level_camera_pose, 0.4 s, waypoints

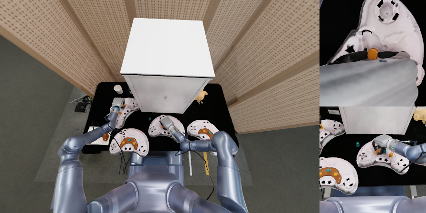R 44 849 148, -24 93 -27, -48 13 87, 17, tips 6 102 105, -7 121 136, -14 88 86, -30 82 72, -47 87 67. L -320 827 340, 17 99 4, -18 -1 98, 16, tips -14 108 108, -3 124 138, 8 84 88, 24 83 75, 41 91 65. Camera 901, 2 93 37, 100 -2 0
R511712287476593473452513587017t500500500i500500500m500500500r500500500l500500500 L420707335517599504482499598016t500500500i500500500m500500500r500500500l500500500

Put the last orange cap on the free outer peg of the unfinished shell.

R511712287476593473452513587000 L424708336517598503484500599000
